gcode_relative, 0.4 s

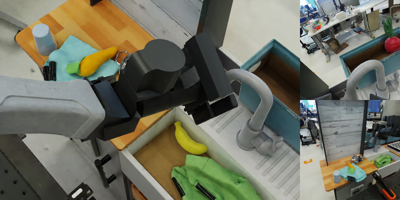R 662 -113 182, 93 -19 -31, -29 -90 -31, 74. Camera 328 -326 822, 30 36 -88, 76 -64 0

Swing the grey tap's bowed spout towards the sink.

G91 G1 X14.0 Y-3.3 Z-1.1 A-0.1 B-0.3 C-0.2 S73.9
